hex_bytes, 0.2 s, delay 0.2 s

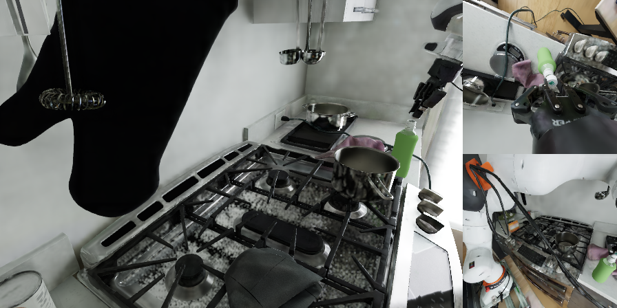R 587 269 831, -32 95 5, -24 -2 -97, 29. Camera 504, -1 44 90, 100 2 0

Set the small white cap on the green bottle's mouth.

8077FC8188017F87FFFFF
